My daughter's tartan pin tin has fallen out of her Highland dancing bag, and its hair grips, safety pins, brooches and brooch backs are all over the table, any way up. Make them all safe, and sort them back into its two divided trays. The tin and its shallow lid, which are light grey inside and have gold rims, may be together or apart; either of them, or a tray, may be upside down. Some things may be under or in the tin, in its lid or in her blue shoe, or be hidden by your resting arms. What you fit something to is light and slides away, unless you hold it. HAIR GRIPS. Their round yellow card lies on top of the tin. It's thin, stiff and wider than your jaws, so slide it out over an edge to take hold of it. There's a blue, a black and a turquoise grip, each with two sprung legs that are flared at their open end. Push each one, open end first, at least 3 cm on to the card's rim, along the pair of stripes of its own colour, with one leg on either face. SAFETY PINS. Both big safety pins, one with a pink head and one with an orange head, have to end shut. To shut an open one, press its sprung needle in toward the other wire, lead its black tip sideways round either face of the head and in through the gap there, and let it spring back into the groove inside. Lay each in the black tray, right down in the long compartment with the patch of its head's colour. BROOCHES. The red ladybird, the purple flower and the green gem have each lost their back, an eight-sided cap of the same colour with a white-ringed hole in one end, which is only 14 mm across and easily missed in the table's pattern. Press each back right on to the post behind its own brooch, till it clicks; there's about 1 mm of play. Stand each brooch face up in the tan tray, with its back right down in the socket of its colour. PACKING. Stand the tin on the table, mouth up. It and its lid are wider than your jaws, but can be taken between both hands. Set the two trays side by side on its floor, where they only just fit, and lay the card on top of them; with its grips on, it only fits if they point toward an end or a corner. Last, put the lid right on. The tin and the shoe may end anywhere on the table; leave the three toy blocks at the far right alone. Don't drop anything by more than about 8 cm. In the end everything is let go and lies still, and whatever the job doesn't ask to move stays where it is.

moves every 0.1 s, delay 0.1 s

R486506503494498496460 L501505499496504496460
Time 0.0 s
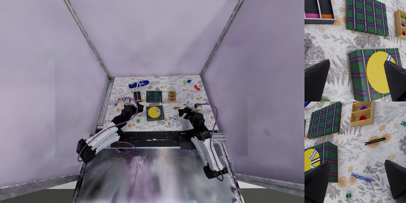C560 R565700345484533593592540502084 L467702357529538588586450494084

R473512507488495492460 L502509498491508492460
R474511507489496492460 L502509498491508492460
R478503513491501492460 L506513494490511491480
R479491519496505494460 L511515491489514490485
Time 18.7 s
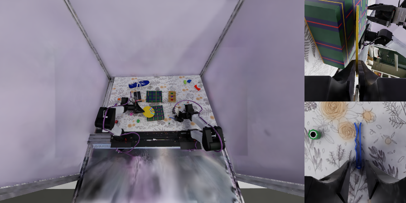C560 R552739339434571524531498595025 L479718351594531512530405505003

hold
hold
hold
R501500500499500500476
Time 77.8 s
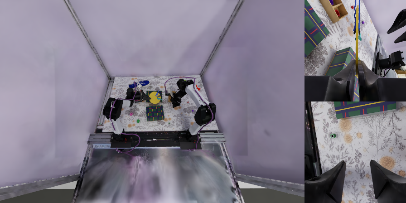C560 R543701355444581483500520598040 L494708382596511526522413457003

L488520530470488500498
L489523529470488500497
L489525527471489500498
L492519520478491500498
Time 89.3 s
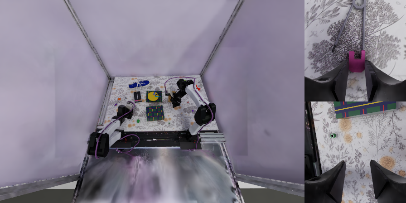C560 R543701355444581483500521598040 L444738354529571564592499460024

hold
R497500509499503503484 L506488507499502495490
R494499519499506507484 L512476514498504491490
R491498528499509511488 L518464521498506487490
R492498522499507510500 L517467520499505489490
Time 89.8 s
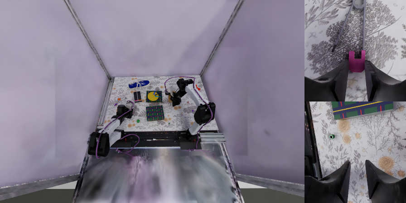C560 R543701358442580484503522598025 L445736355532571563591494459024

R488496525499507512500 L521470520498506487490
R485494528499508514500 L524474518496507486490
R484493534499509516500 L526471523495507484490
R484494539499511517500 L529466530497508482490
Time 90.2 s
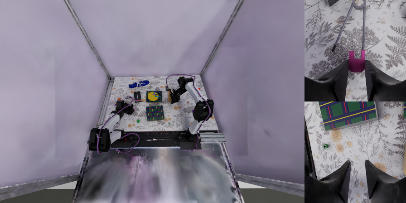C560 R540702366434575488509524597024 L450728361544567560588483455024

R482494540499511517500 L531465531497508481490
R481492540500510517500 L531468529497508481490
R481491541500510517500 L533468530497508481490
R481490543500510518500 L534467531498509480490
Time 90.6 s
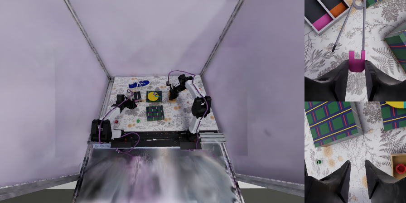C560 R536702377425566494516527595024 L457720370558561554581468451024

R483490543500510518500 L535466532499509480490
R482490544500511518500 L535466534500509480490
R482490545500511518500 L536465534500509480490
R483488545501510518500 L535466534501509480490
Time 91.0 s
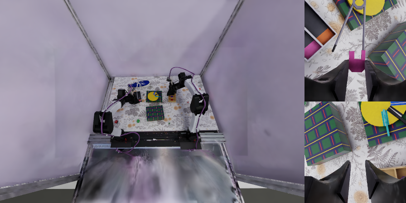C560 R532702389417555502523532592024 L465714379570553548571452449024

R483487547501510519500 L537466534501509480490
R483487549502510519500 L538467534500510479490
R484486546502510518500 L536468532500510481490
R483485547502510518500 L536467534501510480490
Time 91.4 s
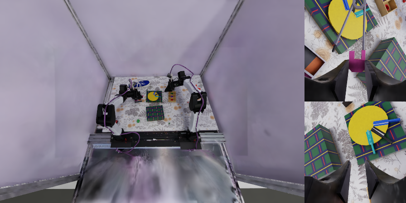C560 R528702401411544511529537588024 L473709389581540542558439446024

R483486547502509518500 L537468533501510480490
R483489543502508517500 L535469530501510480490
R484491543501509517500 L536470531501510480490
R484490543501510518500 L536470532501510479490
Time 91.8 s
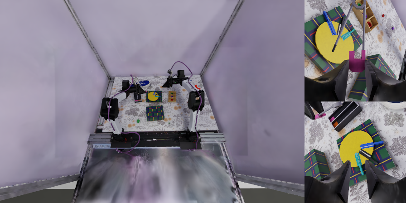C560 R523701415407531521533542585024 L482704399590526536543429445024

R486489538502509516500 L534471530502509481490
R486491537502509517500 L535472530501510480490
R487492537502510517500 L535472530501510480490
R488491534502510515500 L531473528502509482490
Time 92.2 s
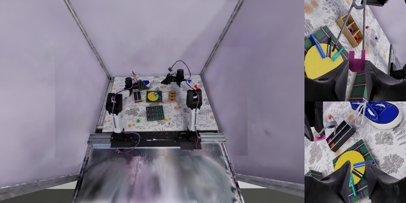C560 R520700426406518530534549580024 L490700409595510529526421445024

R491489524503508511500 L531477526502509481490
R493484515505505507500 L529479522501508482490
R495478509508504504500 L527480522502507483490
R496480507508503502500 L521483514501506487490
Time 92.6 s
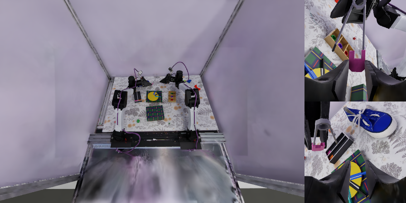C560 R519702432407510535534556575024 L498698418597494522508417445024

R496484506507502501500 L518485510501505488490
R496485505507502501500 L515487509501504489490
R496487504507501501500 L515491510502503489490
R498490503505501500500 L514497508500503491490
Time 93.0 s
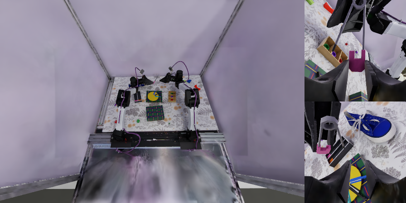C560 R518700433407508536535554577024 L502696422597484516496417445024

R499493501503501500500 L513498507499502492490
R501495501 L513495507500501492490
R501497500 L512493508500501492490
R501497499 L512493509501500492490
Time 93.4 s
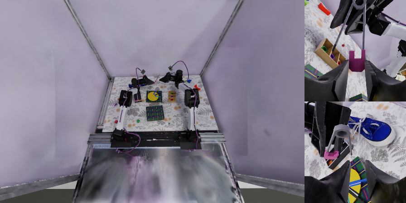C560 R517699434407507537535552578024 L504698424597480513489417446024

R501497499 L511495508500499493490
R501497499 L509495506499498494490
R501497499 L508494505499498495490
R501497499 L507491505500497495490
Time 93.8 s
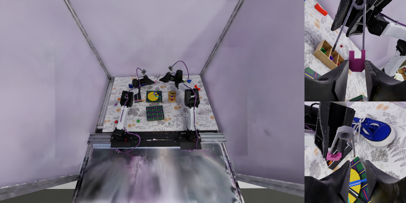C560 R517699434407507537535552578024 L505699425597477510486417447024

R500497499 L507492506501497495490
R500498499 L507493506501497495490
R501498499 L506495505500497496490
R501498499 L504497504500497497490
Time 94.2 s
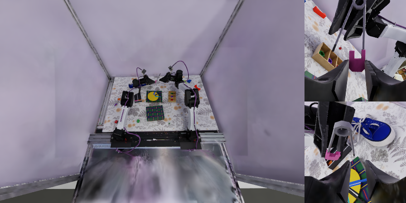C560 R517699434407507537535552578024 L506698425596475511484418446024

R500498499 L501498503
L499499502
hold
R500503500
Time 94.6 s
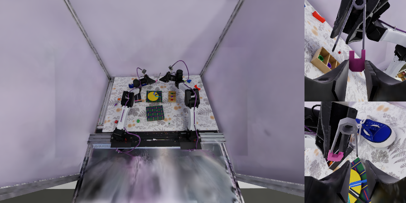C560 R517697434407506537535551579024 L507697426595472513483418446024

R500503500 L499502500
R500503500 L499502499
R500503500 L499502499
R500502500 L499502499
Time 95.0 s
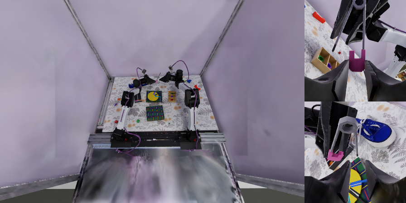C560 R517697433407506537535551578024 L507697426595472513483418446024

R500502500
R500502500
R500502500
hold
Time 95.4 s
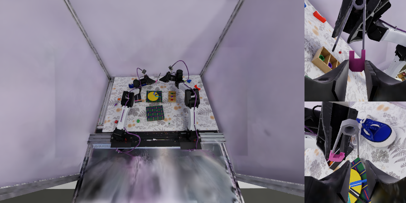C560 R517698433407507537535551578024 L507697426595472513484418446024

R497502502500500500488 L500498500
R494502504500499499488 L500499500
R494502504500499499491
R492501505
